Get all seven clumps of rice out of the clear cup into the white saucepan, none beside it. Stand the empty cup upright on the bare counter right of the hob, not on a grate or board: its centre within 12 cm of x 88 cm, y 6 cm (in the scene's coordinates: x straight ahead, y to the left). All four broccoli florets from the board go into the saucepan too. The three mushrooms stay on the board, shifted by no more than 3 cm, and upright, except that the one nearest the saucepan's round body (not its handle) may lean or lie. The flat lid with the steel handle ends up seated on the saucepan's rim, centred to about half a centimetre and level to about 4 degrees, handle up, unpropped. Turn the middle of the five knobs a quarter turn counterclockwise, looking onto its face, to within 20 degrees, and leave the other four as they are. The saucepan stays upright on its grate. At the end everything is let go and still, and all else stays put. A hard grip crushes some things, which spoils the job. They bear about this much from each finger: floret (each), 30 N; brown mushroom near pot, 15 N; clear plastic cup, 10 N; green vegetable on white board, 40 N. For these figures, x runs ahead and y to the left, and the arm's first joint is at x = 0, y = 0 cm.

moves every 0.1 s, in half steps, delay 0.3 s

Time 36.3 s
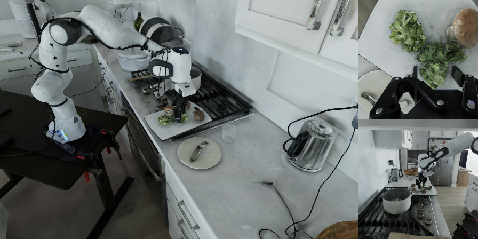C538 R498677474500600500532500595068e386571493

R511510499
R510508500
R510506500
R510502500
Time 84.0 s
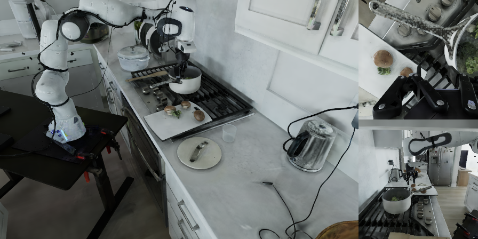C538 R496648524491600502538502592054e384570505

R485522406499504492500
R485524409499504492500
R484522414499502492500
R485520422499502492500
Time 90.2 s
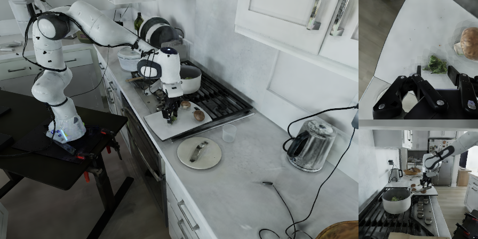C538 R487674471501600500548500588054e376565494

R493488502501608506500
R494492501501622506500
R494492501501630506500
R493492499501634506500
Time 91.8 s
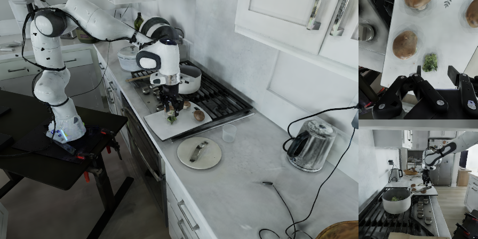C538 R487667473502600499573498432054e373564496

R502494501
R503496500
hold
R504502498
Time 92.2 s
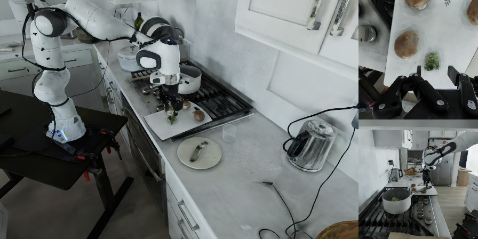C538 R486667473500600500571500430054e373564496

R503504500
R501506498
R501504498
hold
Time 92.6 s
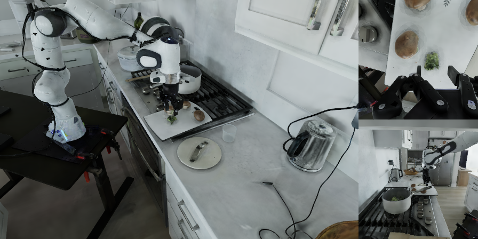C538 R486666473500600500571500430054e373564496

hold
hold
hold
hold
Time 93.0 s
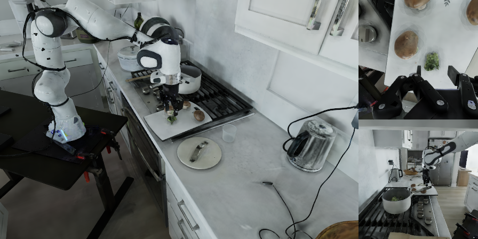C538 R486667473499600500571501430054e374564496

R504520498
R506534499
R507544498
R508546496
R508542496
R505534497
R502528497
R500520497
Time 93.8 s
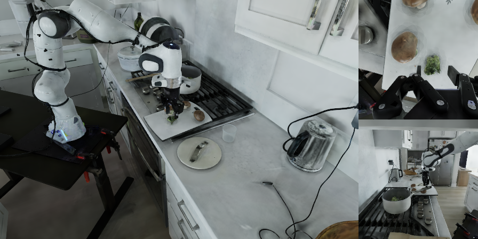C538 R487672473498600500571502429054e376565496

R500520497
R497522498
R497524498
R496520499
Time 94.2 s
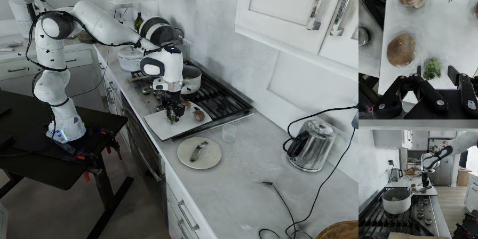C538 R488676473498600500570502429054e379566496

R496514499
R496508499
R496506499
R496506499
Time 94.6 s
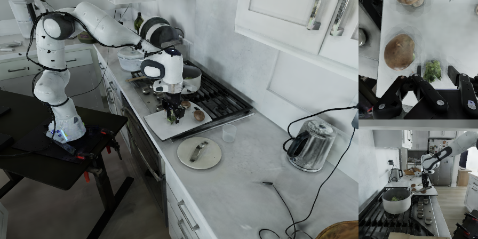C538 R488678473498600500570502429054e380567496

R493504499
R493502499
R493498502
R495494503
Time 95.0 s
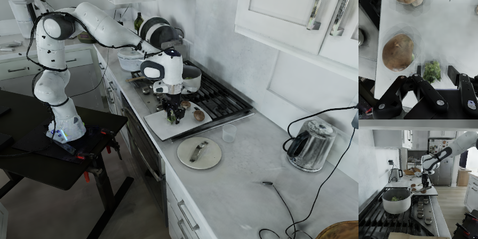C538 R488679473499600500571501429054e380567496

R496492505
R496492505
R498496503
hold
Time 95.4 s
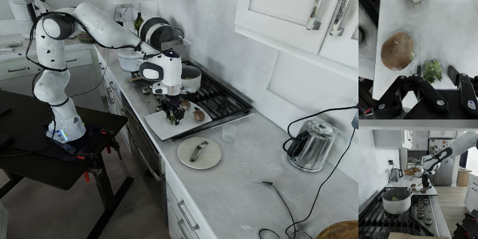C538 R487679472500600500571500430054e379567496

hold
hold
hold
hold
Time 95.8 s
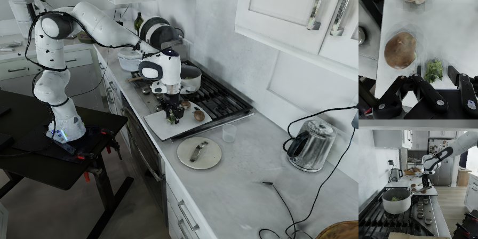C538 R487678473500600500571500430054e378566496

R503502500499500502460
R503502500499500502460
R503502500499500502460
R501502498499500502460
R502502497499500502467
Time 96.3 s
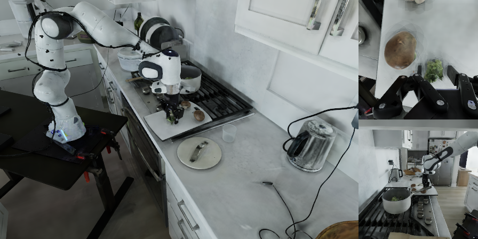C538 R487679473500600501571500430048e378566496

R502502497499502502476
R502502497499502502478
R502500497499500502479
R502500497499500502478
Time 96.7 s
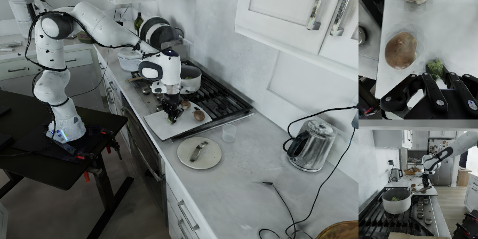C538 R487679473500600501571500430022e378566496

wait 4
R501476498
R500452497
R500416503
R498390509498496499490
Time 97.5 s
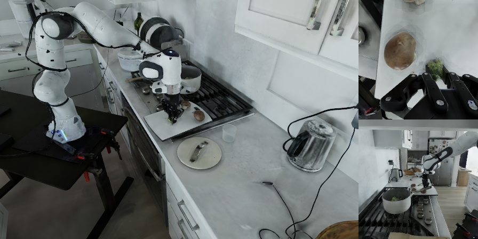C538 R487679473500600501571501430022e379566496

R499384543500484497490
R501390577500470497490
R503416599501462498490
R504440602501458498490
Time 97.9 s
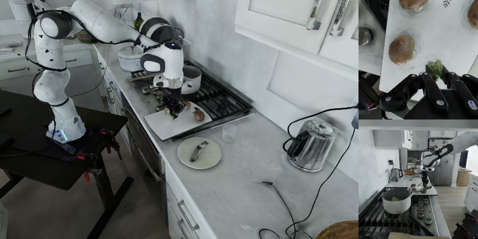C538 R489669473499600501572501431022e377566496

R505460588500460500490
R505468581500460500490
R507468579500460500490
R506468576501462498490
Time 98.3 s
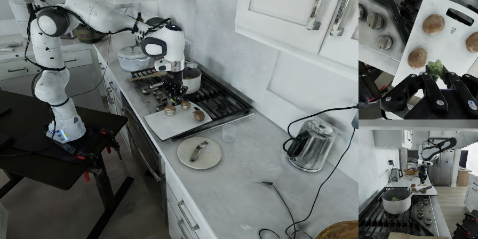C538 R491656487500600502582501443022e373564498

R510468581501462498490
R512470585501460498490
R513474584501462498490
R515478588500462500490
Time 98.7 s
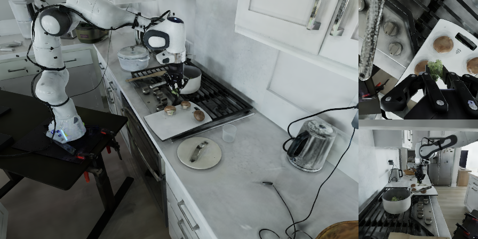C538 R492652501500600503592501460022e374564501

R518482590500462500490
R519484589500462500490
R522488591501460498490
R522490591503460500490
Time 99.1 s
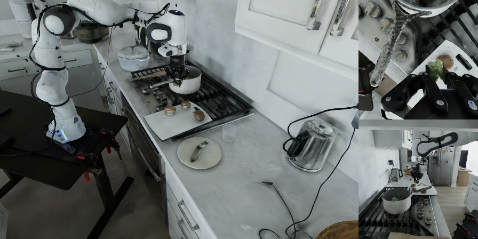C538 R493648513500600504597501475022e374564503

R521490593503462500490
R521492596503462500490
R522494599503462500490
R523494600503462500490
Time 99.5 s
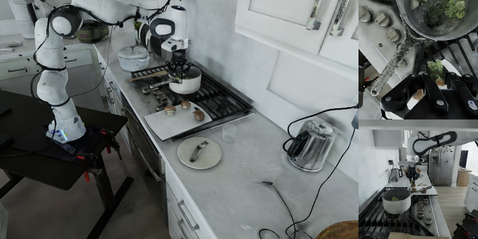C538 R496646529499600504600501495022e378566506

R520496572502472501490
R520496572500472500490
R522496576501470498490
R523496587501466498490
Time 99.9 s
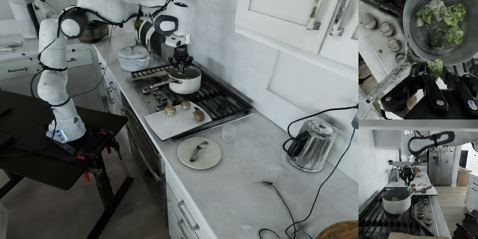C538 R498646541498600505600501510022e382569509

R518496568501474498490
R518508570501474498490
R520518572501472498490
R519522576498470499490
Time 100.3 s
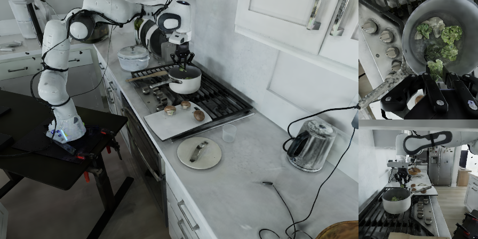C538 R500645552497600506597501523022e386572513

R515546565498476499490
R512566550498482499490
R510568533500486497490
R512566520499490494490
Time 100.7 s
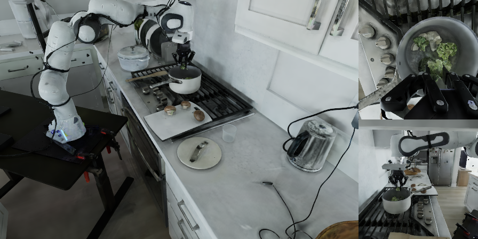C538 R501648563496600507594501533022e390576516

R510558513499492494490
R505550509499494494490
R501542508499494494490
R499532507501494493490
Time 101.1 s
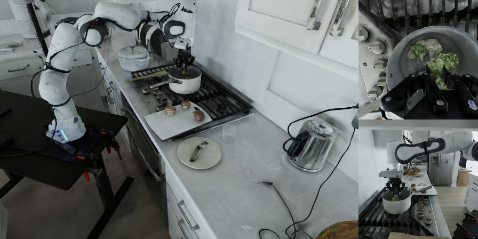C538 R502658567494600506593503538022e394580519

R498526506501494493490
R498522506501494493490
R498520506499494494490
R498522506499496494490
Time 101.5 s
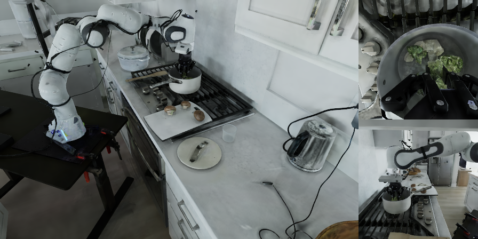C538 R503665568494600506592503538022e395582519

R499522504501496493490
R499522504501496493490
R499516504499496494518
R499510504499496494518
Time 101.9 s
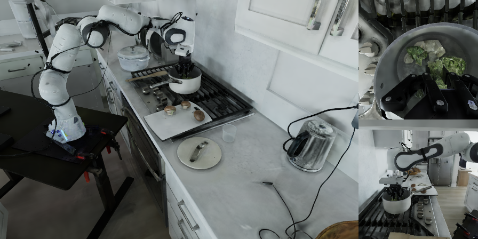C538 R502667568494600506592503538022e395582519

R499504504499496494518
R499502504501496493511
R499502504501496493500
R499502504501496493500
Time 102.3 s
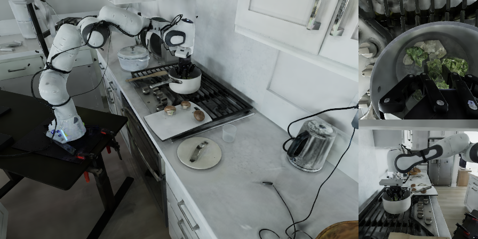C538 R502669568494600506592503538033e396582519

R496502502499496494500
R493498499
R492494497
R494492495
